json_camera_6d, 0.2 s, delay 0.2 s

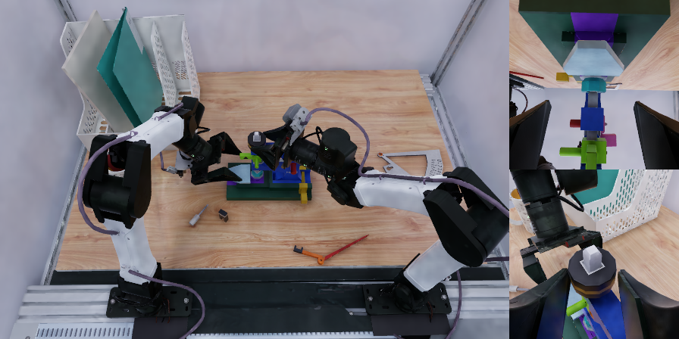R 16 -67 878, -86 -43 28, 51 -74 43, 44. L -53 -9 984, 53 47 71, 0 -83 55, 76. Camera 920, -1 -53 -85
{"right": {"position": [0.016, -0.067, 0.878], "rotation": [-0.018, -0.516, -0.857, 0.513, -0.740, 0.435], "gripper": 0.044}, "left": {"position": [-0.053, -0.009, 0.984], "rotation": [-0.845, 0.297, 0.444, -0.003, -0.834, 0.552], "gripper": 0.076}}

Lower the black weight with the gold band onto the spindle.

{"right": {"position": [0.017, -0.065, 0.881], "rotation": [-0.027, -0.525, -0.851, 0.522, -0.733, 0.436], "gripper": 0.004}, "left": {"position": [-0.053, -0.009, 0.984], "rotation": [-0.845, 0.297, 0.444, -0.003, -0.834, 0.552], "gripper": 0.076}}
